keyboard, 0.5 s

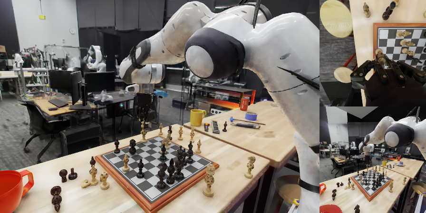R -63 308 815, 0 100 -1, 66 -1 -75, 27. Camera 418, 1 25 97, 100 -5 0

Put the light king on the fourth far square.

> a3 r48 s5 x27
